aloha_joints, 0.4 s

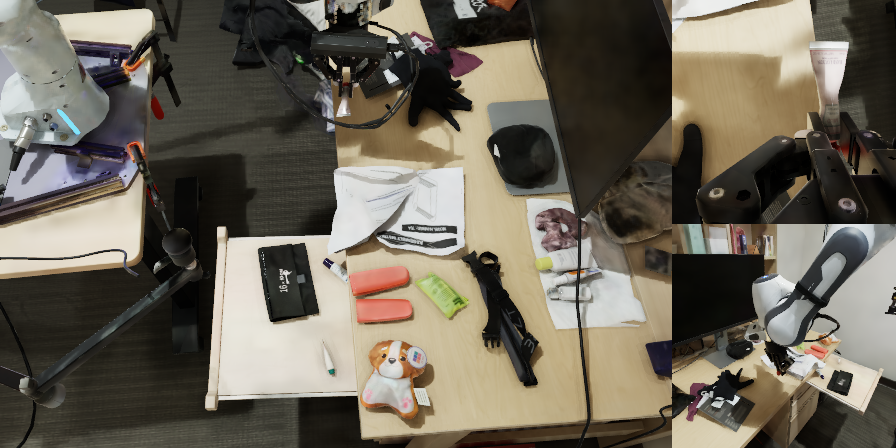R joints 4 24 -6 -121 -15 143 -67, 564 -50 140, -5 -20 -98, -98 20 1, 16. Camera 460 -835 1071, 5 46 -89, 99 -11 -1
[0.077, 0.421, -0.112, -2.120, -0.256, 2.499, -1.167, 0.19]

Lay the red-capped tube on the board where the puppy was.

[-0.018, 0.362, -0.147, -2.225, -0.293, 2.589, -1.330, 0.00]
